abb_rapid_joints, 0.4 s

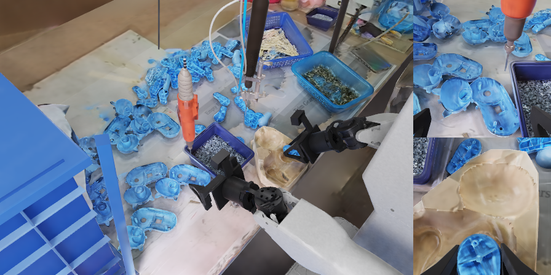R joints 14 -28 43 124 -51 -34 -54, 352 -21 65, 65 18 -74, 13 -98 -12, 36. L joints -31 3 3 -125 3 26 0, 441 250 137, 93 2 -38, 2 -100 -1, 89. Camera 86 615 927, 43 -45 -78, -73 -69 0
T_ROB_R: MoveAbsJ [13.6,-27.9,43.0,124.2,-51.4,-33.5,-53.6], vmax, fine, tool0;
T_ROB_R: g_MoveTo 35.7;
T_ROB_L: MoveAbsJ [-31.4,2.9,3.0,-125.5,3.3,26.2,-0.4], vmax, fine, tool0;
T_ROB_L: g_MoveTo 89.4;

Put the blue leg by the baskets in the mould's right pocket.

T_ROB_R: MoveAbsJ [13.9,-27.6,43.3,123.4,-52.0,-31.6,-54.7], vmax, fine, tool0;
T_ROB_R: g_MoveTo 25.7;
T_ROB_L: MoveAbsJ [-31.7,2.9,3.0,-125.3,3.3,25.8,-0.4], vmax, fine, tool0;
T_ROB_L: g_MoveTo 89.3;
